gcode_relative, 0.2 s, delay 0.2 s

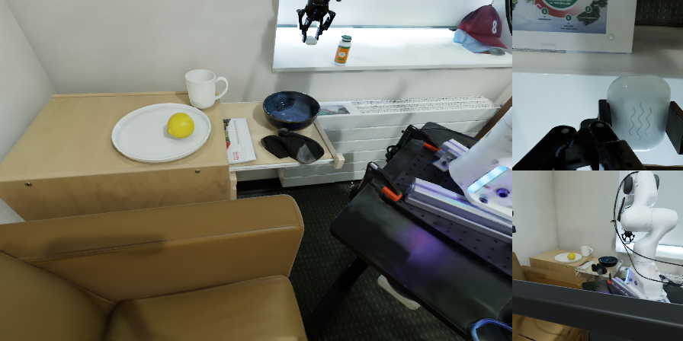R 658 -207 178, 2 1 -100, 55 84 2, 45. Camera 103 629 498, 47 -50 -72, -69 -72 5

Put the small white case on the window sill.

G91 G1 X3.9 Y-7.0 Z-27.2 A0.0 B-0.1 C0.0 S5.3
